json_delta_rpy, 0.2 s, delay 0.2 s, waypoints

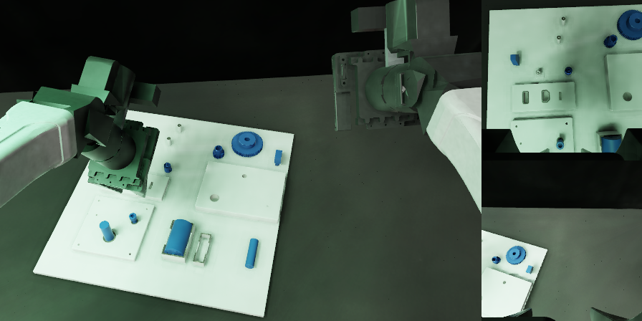R 330 -249 215, 72 1 -69, 0 -100 -2, 70. L 331 112 98, 41 -17 -90, -36 -93 2, 37. Camera -121 -8 717, 62 -8 -78, -13 -99 0

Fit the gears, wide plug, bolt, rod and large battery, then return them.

{"right": {"position": {"x": 0.2, "y": 0.1, "z": 0.1}, "rotation": {"roll": 0.1, "pitch": 0.0, "yaw": -0.4}}, "left": {"position": {"x": -25.4, "y": 33.3, "z": 6.4}, "rotation": {"roll": 1.4, "pitch": 2.2, "yaw": 3.2}, "grip": 0.52}}
